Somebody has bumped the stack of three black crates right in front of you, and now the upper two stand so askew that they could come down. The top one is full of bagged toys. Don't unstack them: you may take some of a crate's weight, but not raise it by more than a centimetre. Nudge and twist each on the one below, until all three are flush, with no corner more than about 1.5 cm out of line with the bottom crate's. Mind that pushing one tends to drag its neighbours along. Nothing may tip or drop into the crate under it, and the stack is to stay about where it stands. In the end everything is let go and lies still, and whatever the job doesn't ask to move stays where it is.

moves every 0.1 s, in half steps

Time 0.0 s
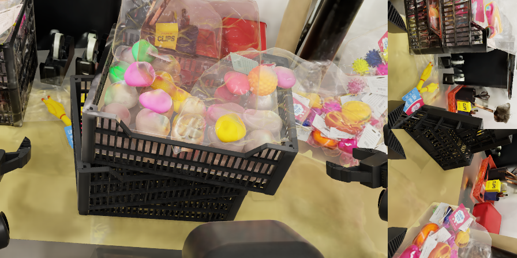C545 R624697435455557569584501554094e642706331 L430701427508530595600501491095e457721306

R494486498503498503460 L506484500502508499460
R489472497507496506460 L513470500505514497460
R478452491514492510460 L518446497507522496460
R468440488517490513460 L528434496508528494460
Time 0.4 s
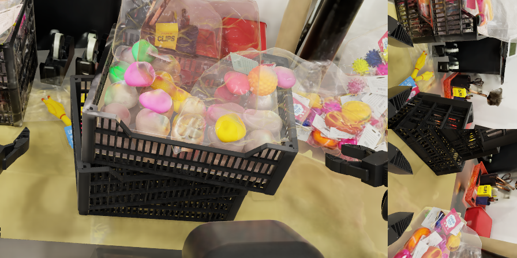C545 R621690433450550570582502557054e640707332 L435693427522526594597499477055e453719308

R460436486517490513460 L528428496509528497460
R457434485517490513460 L537430496510530495460e459472517
R453436482517490513465 L541430496510530495462
R451438481517490513479 L541432496510530495476
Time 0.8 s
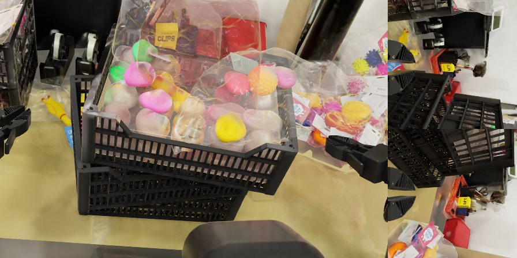C545 R611678430440537571577503563004e635709335 L444679426544519588590497456005e445713312

R447440482517490513492 L547436497510530495490
R445442481517490513500 L550440500508530494500
R443448483517490513500 L552444501508532494500
R444452483517490513500 L550446500510530495500
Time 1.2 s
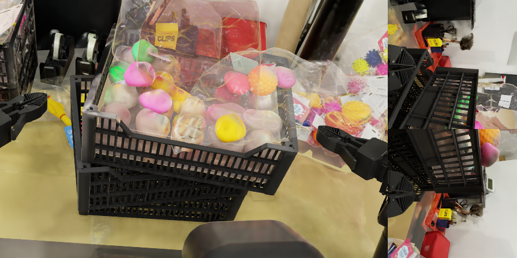C545 R600667427432522570572503569000e628712338 L455667425564511576577496436000e442708318

R446458486515490513500 L549456502510530495500
R446462486517490513500 L551462505510532495500
R455474491513490512500 L538474505507526496500
R470484495510492509500 L525484506505518497500
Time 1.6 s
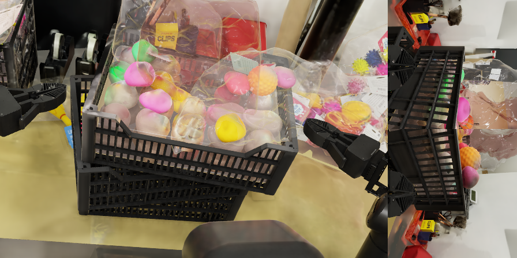C545 R590661424426509567567502574000e618715340 L464661426578504562563498422000e441704323

R480490498508496507500 L517490505503512497500
R484494497505498506500 L515492505502510499500
R487494496503498503500 L514492502502510499500
R492496498 L508494500502506499500
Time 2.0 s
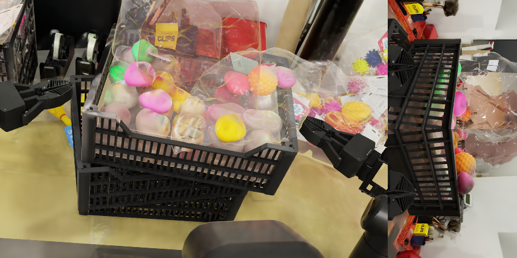C545 R588660424425505566566501575000e614717340 L467660426582503557557499418000e441702326

R490496499503498503500 L508496502502506499500
R487496500505496504500 L511498503502508499500
R487498500505496504500 L513498504502510499500
R489500501505498504500e498508487 L511496503503510497500
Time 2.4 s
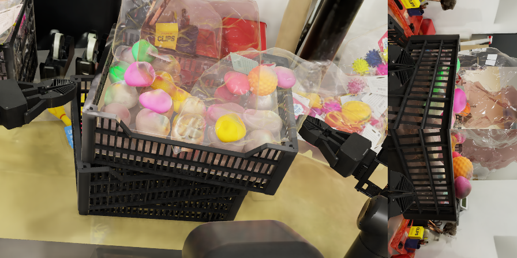C545 R585659424423501564564500577000e611718339 L469659427585501552552500415000e442701327

R496502501e503504489 L506496502
R504504501
hold
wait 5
R485510508 L519508506
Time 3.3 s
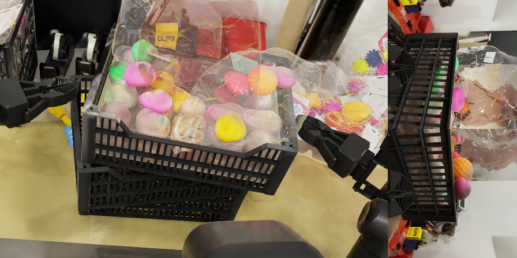C545 R585659424423500564564499577000e611718338 L470659427586500551551500414000e442701328

R470518518 L536516511
R474514511 L527514506
R479510506498498501500 L524510505
R479508508e508502494 L525508508
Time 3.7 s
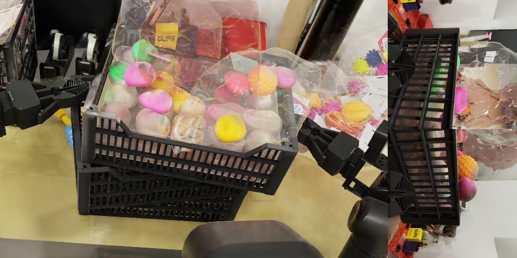C545 R580661427423500564564500577000e609719337 L475660429586499551551500414000e445703329

R475508507e509502490 L529512507
R487508502 L518510503
R484504497 L513506498
R483500495 L512504495
